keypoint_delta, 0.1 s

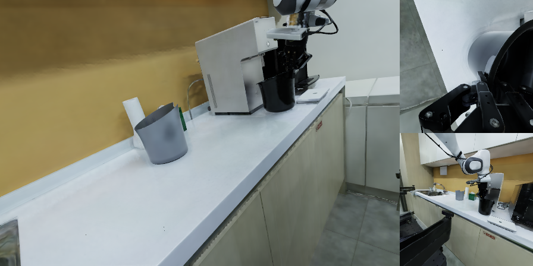R 341 126 818, -13 96 23, -50 -27 83, 11. Camera 656, -8 31 95, 97 25 0

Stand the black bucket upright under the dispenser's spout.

R500502499514507476485492523
